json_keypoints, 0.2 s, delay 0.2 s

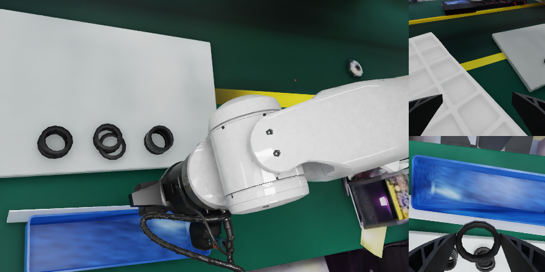R 226 -32 166, -1 0 -100, -11 99 0, 50. L 261 411 155, 76 -33 -56, -39 -92 1, 90. Camera 146 188 717, 27 -47 -84, -14 -88 45
{"right": {"points": [227.1, -32.8, 286.2, 229.8, -67.5, 166.1, 222.3, 2.5, 166.4]}, "left": {"points": [169.8, 450.1, 222.7, 239.2, 360.2, 155.5, 282.1, 461.2, 154.3]}}

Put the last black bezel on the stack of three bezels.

{"right": {"points": [336.4, -3.6, 260.5, 344.5, -27.3, 140.5, 330.0, 20.5, 140.5]}}
